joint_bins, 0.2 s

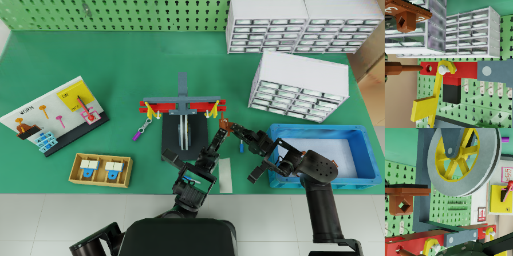R joints -11 -32 7 -78 64 -54 -4, 516 -163 198, 60 80 -5, 0 6 100, 5. L joints -11 12 -62 -112 96 -36 19, 456 -108 275, 89 -47 0, 0 0 100, 15. Camera 138 -19 990, 43 1 -90, 2 -100 0

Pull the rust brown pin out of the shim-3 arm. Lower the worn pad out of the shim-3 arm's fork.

135 129 124 124 116 133 140 0 128 129 122 130 113 127 133 0
